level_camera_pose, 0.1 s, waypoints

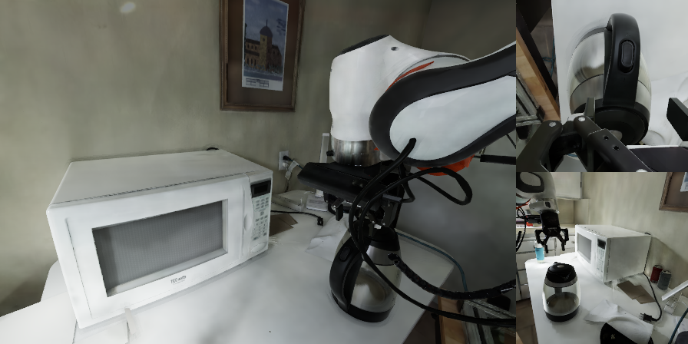R 222 237 408, 23 95 21, -65 -1 76, 71. Camera 501, 1 29 96, 100 -4 0
R556559352523595521435499576071

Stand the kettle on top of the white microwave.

R560572354524595519439500579071
